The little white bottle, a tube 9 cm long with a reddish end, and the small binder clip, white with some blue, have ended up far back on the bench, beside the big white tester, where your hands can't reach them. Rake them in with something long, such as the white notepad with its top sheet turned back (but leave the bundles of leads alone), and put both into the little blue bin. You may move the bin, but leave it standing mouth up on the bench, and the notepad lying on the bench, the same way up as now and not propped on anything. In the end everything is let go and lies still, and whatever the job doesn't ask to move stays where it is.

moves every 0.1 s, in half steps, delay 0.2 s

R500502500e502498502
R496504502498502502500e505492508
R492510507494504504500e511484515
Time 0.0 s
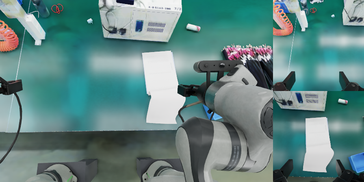C572 R563645299501589546600497504088e551594151 L409639295499587550600500503088e431596145

R487514513490508507500e520474527
R485518517488510507500e527466534
R483522517488512507500e529464540
R479528518487514507500e530462546
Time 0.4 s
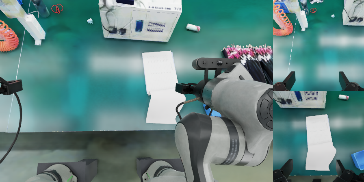C572 R561648301500591541600501499088e553590155 L409639295499587550600500503088e431596145

R476532522483516507500e531458558
R474538526481518508500e530452572
R472542528478520506500e528452580
R472548526478522504500e525456584
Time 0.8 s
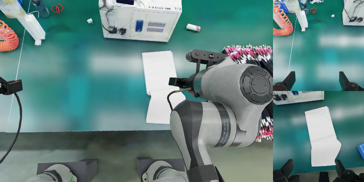C572 R556656305499595530599505486088e558582166 L409639295499587550600500503088e431596145

R468552527478526500500e519458595
R466558527478528498500e510462602
R464564527477528494500e502466608
R466570525477528490500e493472615
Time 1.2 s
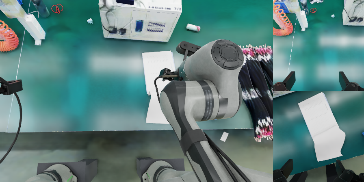C572 R550667310502599514594503467088e561573185 L409639295499587550600500503088e431596145

R466574525479530486500e481478618
R465576521481530481500e469486617
R467580519484530477500e459496616
R469584516486530473500e448504612
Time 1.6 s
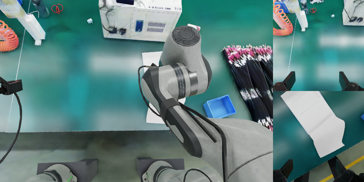C572 R542683314513599497585488448088e557569208 L409639295499587550600500503088e431596145

R471586514490530469500e436514609
R475584512495530464500e428522602
R477582510499526464500e421532590
R481580508503524462500e414540579
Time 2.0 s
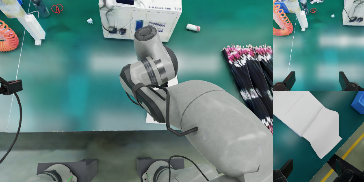C572 R536701316532593484566466433088e544571230 L409639295499587550600500503088e431596145

R485580507509524457500e399548572
R487586509513520455500e395560566
R491576509515516461500e402562550
R497562510519514462500e410562535
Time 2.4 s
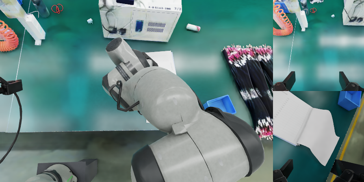C572 R533719316555582481542454422088e527580244 L409639295499587550600500503088e431596145

R497558510523510462500e409566523
R497558510525508462500e411572517
R497554512527506466500e416574508
R499544514528502470500e426570500
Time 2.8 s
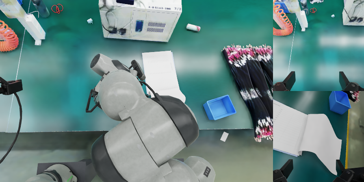C572 R532732317574567488523459412088e508594251 L409639295499587550600500503088e431596145

R501538514528498472500e433566493
R499534514526498474500e439564489
R499530514526498478500e447564488
R499524516525496482500e455556485
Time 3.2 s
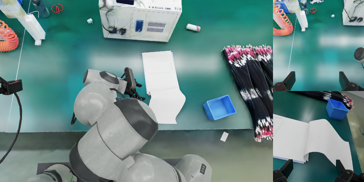C572 R532741319586551499515473405088e494608250 L409639295499587550600500503088e431596145

R499518512521494484500e465546485
R497516512517496487500e471542486
R499512512515496491500e477536490
R499508510512498493500e483524491
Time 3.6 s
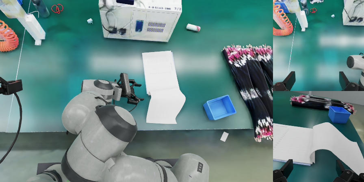C572 R532746321591540509515486402088e486618248 L409639295499587550600500503088e431596145

R498502504506498496500e492512495
Re496506498
hold
hold
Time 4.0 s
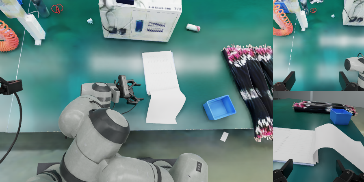C572 R532747322592537512516491402088e483622246 L409639295499587550600500503088e431596145

hold
hold
R520512504502500500460
R539526509502500502460
R553536512500498502460
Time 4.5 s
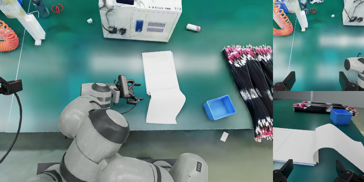C572 R532747323592536512516491402085e483623247 L409639295499587550600500503088e431596145

R547530510500498502460
R531518508500500500467
R522512504500500500478
R522510504500500500488
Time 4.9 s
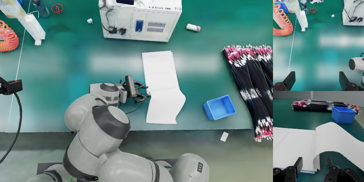C572 R542753324592537512516492402044e484626250 L409639295499587550600500503088e431596145

R520510504
R516508501
R512508501
R512506501e494510494
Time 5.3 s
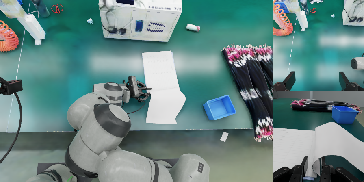C572 R546754325592537512516491402031e484627251 L409639295499587550600500503088e431596145

R514506503e494510494
R512506501
R506506498500500500468
R504504500500500500469
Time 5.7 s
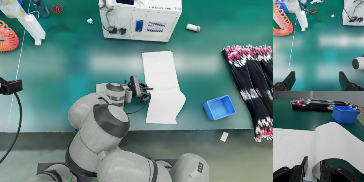C572 R548755325592537512516492402031e484629251 L409639295499587550600500503088e431596145

R502502500500500502471
R500502500500500502482
R500502498500500502487
R500502498498500500487
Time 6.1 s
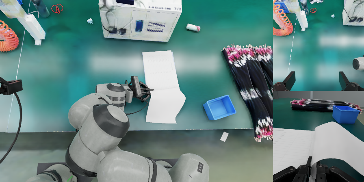C572 R549755326592537512516492402013e483629251 L409639295499587550600500503088e431596145

R500502498498500500487
hold
R498468494
R497436490500500502490
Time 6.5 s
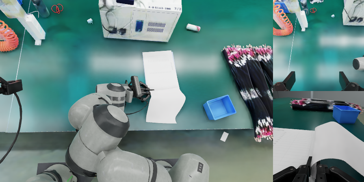C572 R549756326592537512517492402013e484626250 L409639295499587550600500503088e431596145

R489400489501506514490
R483390489502510524490
R482396495500514532490
R479408494501514534490
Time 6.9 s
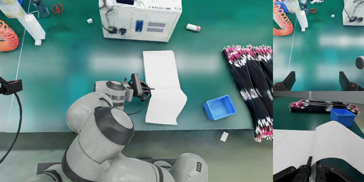C572 R546739324589545509513494401011e490612246 L409639295499587550600500503088e431596145

R473420494501514534490
R472420496501514534490
R468422496501514534490
R464426499501514534490
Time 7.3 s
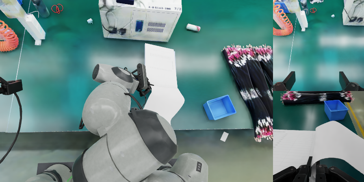C572 R540722323575567501504496400011e507589241 L409639295499587550600500503088e431596145

R460434497501514534490
R456438499498516532490
R452442502498516532490
R448444504500514532490
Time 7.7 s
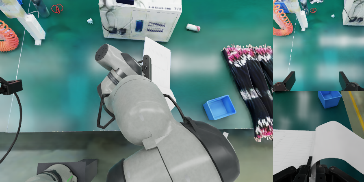C572 R531708322554584494494497400011e524577236 L409639295499587550600500503088e431596145

R446450504501514534490
R446452502501516534490
R442456508501516534490
R438460509500514532490
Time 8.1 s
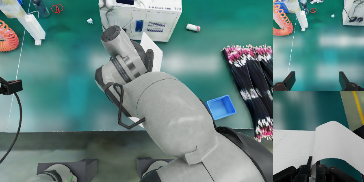C572 R519698323531595489484494401011e535573232 L409639295499587550600500503088e431596145

R438468507500514532490
R441470511500514532490
R441472511500512532490
R439474513500512532490
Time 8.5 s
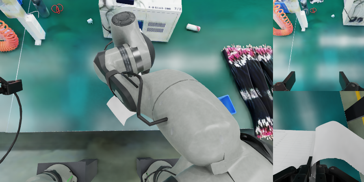C572 R506691325506599488476490404011e541571230 L409639295499587550600500503088e431596145

R437478513500514532490
R437482515500514532490
R437482517502514530490
R435484519502514530490
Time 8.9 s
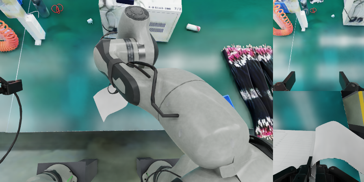C572 R492686327481597489469483406011e542571230 L409639295499587550600500503088e431596145

R435490519500514532490
R435492521501512534490
R436494525500512532490
R434492525500514532490
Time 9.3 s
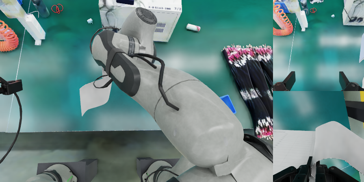C572 R479684330458590493465476410011e539572231 L409639295499587550600500503088e431596145

R434496525502514532490
R436498527503514534490
R436500529501514534490
R436502533501514536490
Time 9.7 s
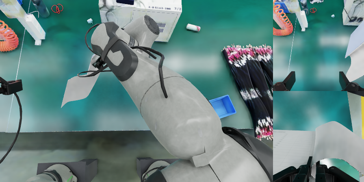C572 R465683335437578499462468413011e534574234 L409639295499587550600500503088e431596145

R436504535503514536490
R438504535503514536490
R441504537501514536490
R443504540501514536490
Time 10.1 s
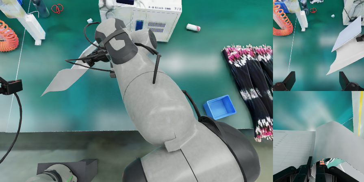C572 R452684341420559507462459417011e526578239 L409639295499587550600500503088e431596145

R449508542503514536490
R451510542503514536490
R453510544501514536490
R458510547501514536490
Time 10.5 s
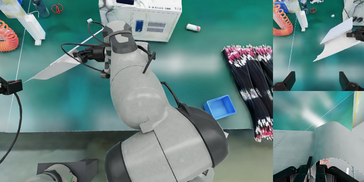C572 R441686349409537517465450421011e518585247 L409639295499587550600500503088e431596145

R462510549503514536490
R466512549503514536490
R472514550501514536490
R476512552501514536490
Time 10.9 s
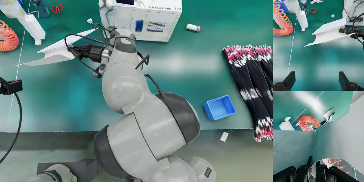C572 R434689358405513528470442424011e512595255 L409639295499587550600500503088e431596145

R485506533502508522490
R488504527501506518490
R490496529499506518490
R490504531502506522490
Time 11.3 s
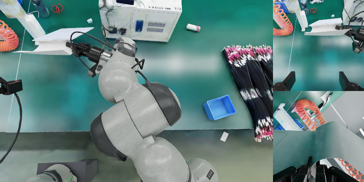C572 R431691366406496535475438426011e508605263 L409639295499587550600500503088e431596145

R492512523501504516490
R493500519501504514490
R491494517501504510490
R493498517501502510490
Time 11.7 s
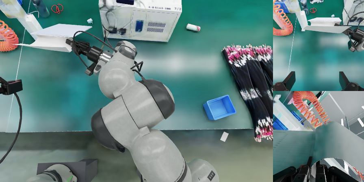C572 R430693371409485540479435427011e507611267 L409639295499587550600500503088e431596145

R495504514501502510490e516520525
R495500514501502512490e522518526
R497496514501502510490
R497498508
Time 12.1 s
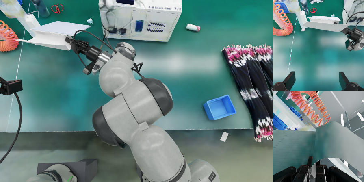C572 R429694374412479542481434427011e508614270 L409639295499587550600500503088e431596145

R494496500
R496494500
R498494500
R498494500
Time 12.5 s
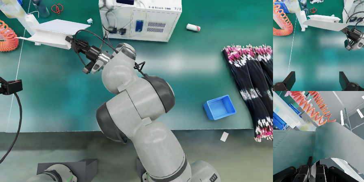C572 R429694375412478542482434427011e510616272 L409639295499587550600500503088e431596145

R498494500
R498496500
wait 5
R504506524500504500490
R508512550498506500490
R509518569498508502490
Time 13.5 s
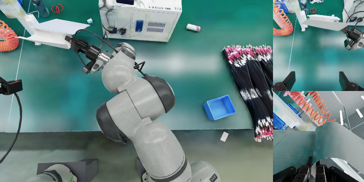C572 R429694375412477542482434427011e510618273 L409639295499587550600500503088e431596145

R507518570498508502490e521544533
R507518568498508500490e525544532
R507516570498508498490
R507518568500508500490
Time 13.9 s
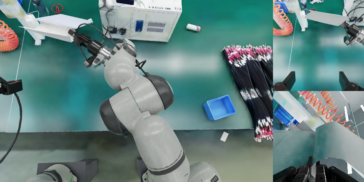C572 R431697389415477548478432430011e512625277 L409639295499587550600500503088e431596145

R501522564498508500490
R503530562498508500490e518566525
R507532564498506500490e526570526
R508546550
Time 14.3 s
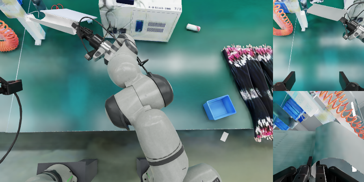C572 R433702402418478553474432432011e515636282 L409639295499587550600500503088e431596145

R502562532500502500490
R488560497
R487544481
R491518457e510474505
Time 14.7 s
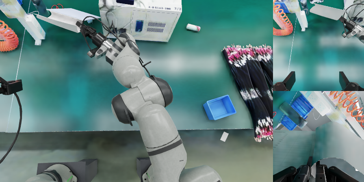C572 R434713409419478554473431432011e518647285 L409639295499587550600500503088e431596145

R495508438500496500490e516448505
R510500427498490500490
R525502430498486500490
R527502432500486500490
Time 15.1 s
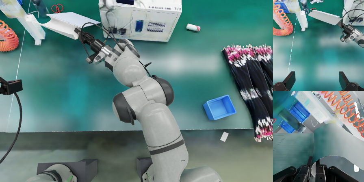C572 R433715398417478552476431432011e519644285 L409639295499587550600500503088e431596145

R527502432500484500490
R527502432500484498490
R529502434500484498490
R533500435500486500490
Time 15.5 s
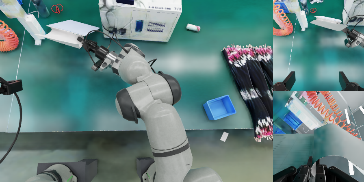C572 R438715385412478542484431429011e522636285 L409639295499587550600500503088e431596145

R535500437500486500490
R539502439500486500490
R540500441500486498490
R542500443500486500490
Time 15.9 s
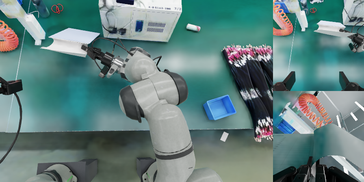C572 R445715372408478532491431428011e526630285 L409639295499587550600500503088e431596145

R544500442500486500490
R546502444500486500490
R548502446500488498490
R548500448500488498490
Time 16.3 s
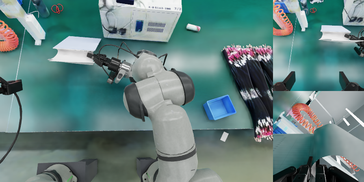C572 R454715361405477523499431427011e529626285 L409639295499587550600500503088e431596145

R548500448500488500490
R548500448500488500490
R548502448500488500490
R548500448500486498490
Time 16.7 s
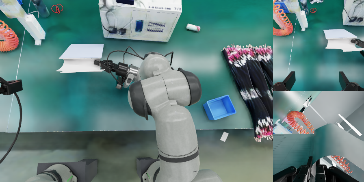C572 R464715350404477514505431427011e532624285 L409639295499587550600500503088e431596145

R548500450500486500490
R550500450500488500490e526494502
R550500450500488500490e526494502
R532470475500490498490
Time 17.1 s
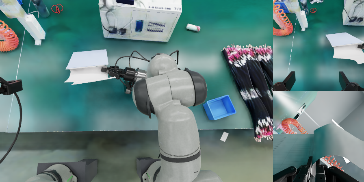C572 R474715340403477505512431428011e536622285 L409639295499587550600500503088e431596145

R512440501500494498490
R492422521
R488428523
R495464514
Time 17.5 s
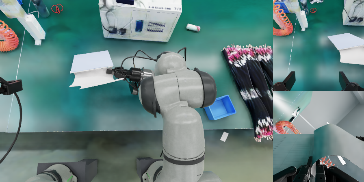C572 R478705339403478500516431429011e539617284 L409639295499587550600500503088e431596145

R498492504
R500508496
R500504500
hold
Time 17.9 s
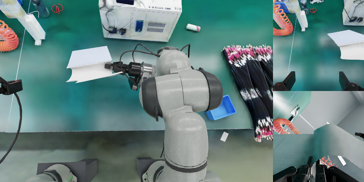C572 R477700340402478500515431429011e539612281 L409639295499587550600500503088e431596145

hold
hold
hold
hold
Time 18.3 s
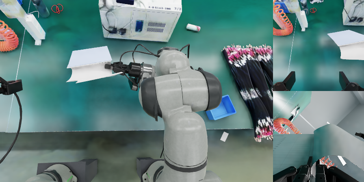C572 R477700341402478500515431429011e539609280 L409639295499587550600500503088e431596145

hold
R506480496501494488490
R513460493502490474490
R517442493503486464490
R519442492503486464490
R521460488503484464490
R525464488503484464490
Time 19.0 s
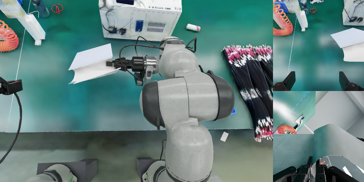C572 R480690340400499492506430429011e538598271 L409639295499587550600500503088e431596145

R529460488501486464490
R531462488501486464490
R537472487503486464490
R539476489503484464490
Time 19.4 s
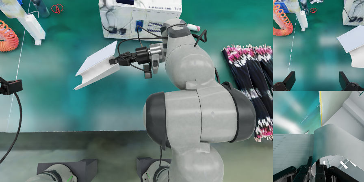C572 R486682338405525482496431428011e539587260 L409639295499587550600500503088e431596145

R543478489503484464490
R545480488503484464490
R549486488503486464490
R551488488503486464490
